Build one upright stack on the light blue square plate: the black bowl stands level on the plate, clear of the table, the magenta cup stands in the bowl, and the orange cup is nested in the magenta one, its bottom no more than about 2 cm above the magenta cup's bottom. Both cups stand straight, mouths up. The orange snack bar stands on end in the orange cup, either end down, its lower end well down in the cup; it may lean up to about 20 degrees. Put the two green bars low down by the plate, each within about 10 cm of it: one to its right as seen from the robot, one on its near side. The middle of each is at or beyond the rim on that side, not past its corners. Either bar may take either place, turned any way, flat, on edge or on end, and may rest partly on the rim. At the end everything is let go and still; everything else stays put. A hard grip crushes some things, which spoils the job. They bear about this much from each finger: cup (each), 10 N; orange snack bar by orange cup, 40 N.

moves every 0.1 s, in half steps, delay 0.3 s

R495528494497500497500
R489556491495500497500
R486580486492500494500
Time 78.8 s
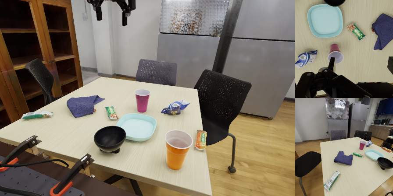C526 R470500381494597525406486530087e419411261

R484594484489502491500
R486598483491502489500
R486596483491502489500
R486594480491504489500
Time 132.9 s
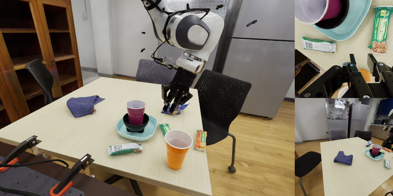C526 R523574372467594494591533526027e461442326

R536478422498516507500
R536482425498516507500
R523484447500512506500
R518490453498510504500
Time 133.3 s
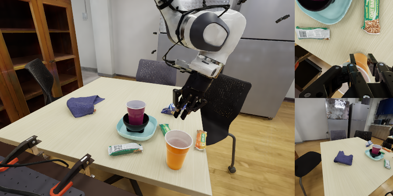C526 R532573360467594496592534518027e464442322

R515494462497510505500
R512498464497508505500
R510500468497508505500
R504506473497508505500
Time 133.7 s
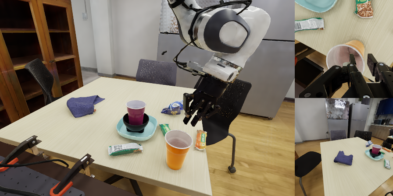C526 R538573350466594498593534511027e467442319

R502510480497508505500
R498512486497506505500
R498512488498506504500
R498512488497506503500
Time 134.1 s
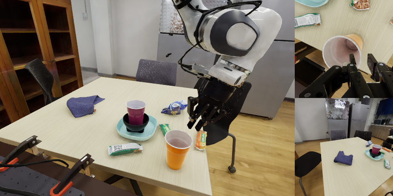C526 R540574346466594499594534507027e469443318

R501510489497506503500
R502510490498506501500
R502506493
R503502495
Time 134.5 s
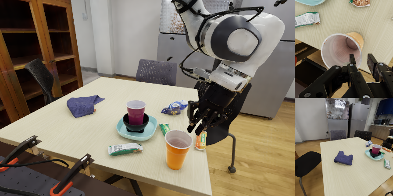C526 R540577344464593499593536505027e470444319

R503498497
R503496500
R503496500
R503496500
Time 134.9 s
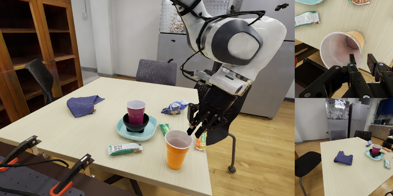C526 R540578343464593499593536504027e470444319

R503496500
hold
R500498503
R500498503
R500498503
hold
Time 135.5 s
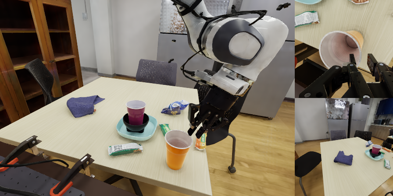C526 R540578343464593500593536503027e470444319

hold
hold
hold
R499514498
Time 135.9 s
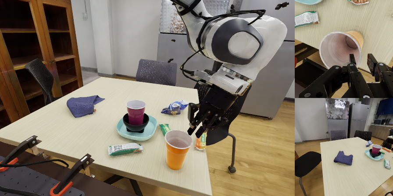C526 R540578343464593499593536504027e470445319

R496528498
R492542496
R489552496
R485552497
R483548499
R487534500
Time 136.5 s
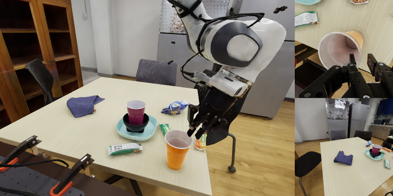C526 R540580343464593499593536502027e470446320

R490520501
R493510501503496500482
R494506500503496500482
R494506500503496500484
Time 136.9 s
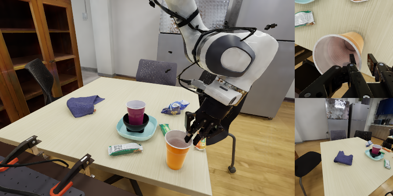C526 R539586343464593499593536501027e471448321

R493506501503496500494
R494506500
R496504498
R492502496501498504500
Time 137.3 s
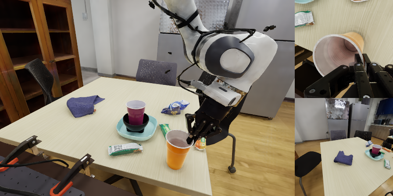C526 R538586343464593499593536501009e472448321

R487500498501500510500
R482496497500500516500
R476494497500500518500
R475488498500500518500
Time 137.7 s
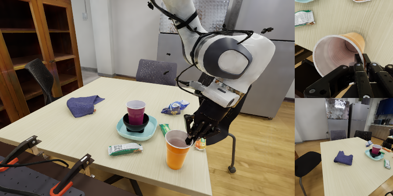C526 R538587343464593499593536503009e472449321

R476482499500500516500
R477476501500500513500
R476468502501500510500
R474458501500500506500
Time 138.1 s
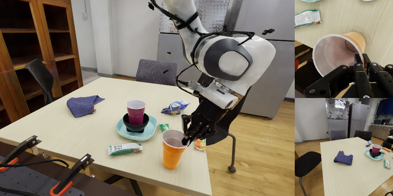C526 R534587343459591499591541503009e472449321

R472448500
R470436499500500500500
R471428496
R472416498496500498500
